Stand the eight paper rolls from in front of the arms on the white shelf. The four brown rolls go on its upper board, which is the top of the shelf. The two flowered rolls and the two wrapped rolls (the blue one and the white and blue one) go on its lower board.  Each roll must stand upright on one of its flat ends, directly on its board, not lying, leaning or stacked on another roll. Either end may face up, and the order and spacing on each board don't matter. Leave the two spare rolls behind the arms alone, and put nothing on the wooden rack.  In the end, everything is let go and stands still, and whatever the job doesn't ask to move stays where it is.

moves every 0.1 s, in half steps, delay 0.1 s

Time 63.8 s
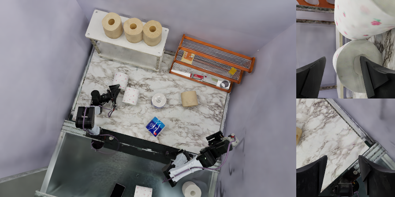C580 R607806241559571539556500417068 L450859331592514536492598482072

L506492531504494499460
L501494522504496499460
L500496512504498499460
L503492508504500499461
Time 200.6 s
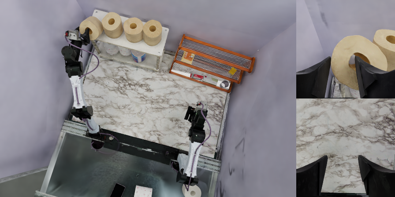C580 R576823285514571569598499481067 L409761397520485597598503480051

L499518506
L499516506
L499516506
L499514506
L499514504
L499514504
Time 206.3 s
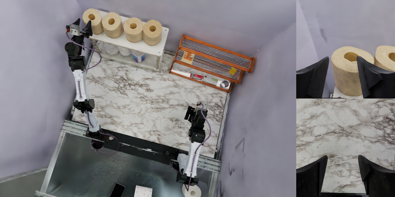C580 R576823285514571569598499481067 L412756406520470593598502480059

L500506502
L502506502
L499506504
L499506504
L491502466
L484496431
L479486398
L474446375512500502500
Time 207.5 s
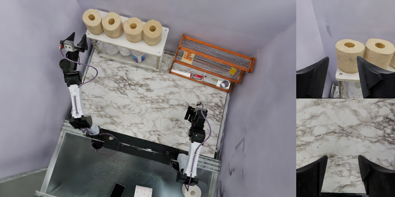C580 R576823285514571569598499481067 L407751381518470594598502482059

L490512474
L496524499494504499500
L496526514494502499500
L495530518492502499500
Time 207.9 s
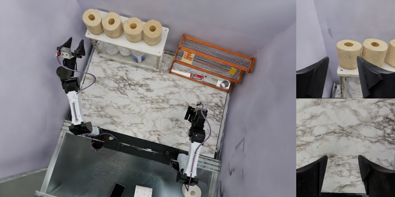C580 R576823285514571569598499481067 L406748373519468593598504481059

L493528517492502499500
L495526518494502499500
L493524517494500499500
L493524517494500499500
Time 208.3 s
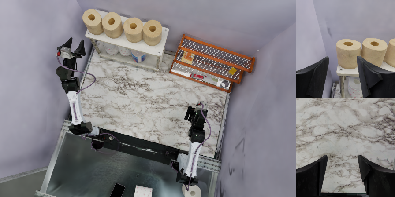C580 R576823285514571569598499481067 L406749373520468593598503480059

L496522516
L496520514
L497512508
L500504502
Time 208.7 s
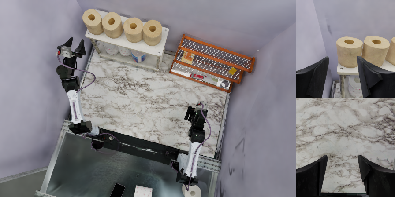C580 R576823285514571569598499481067 L405752375520470593598503480059

hold
hold
hold
hold
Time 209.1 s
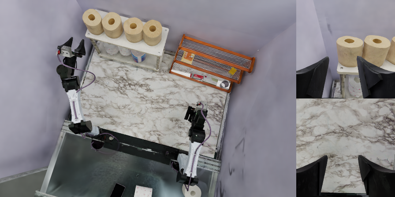C580 R576823285514571569598499481067 L405752375520471593598503480059

hold
hold
hold
hold
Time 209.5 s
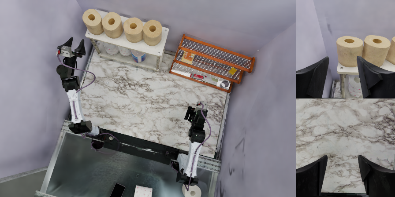C580 R576823285514571569598499481067 L405752375520471593598503480059

hold
hold
hold
hold
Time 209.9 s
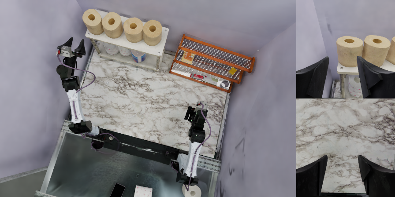C580 R576823285514571569598499481067 L405752375520471593598503480059

done
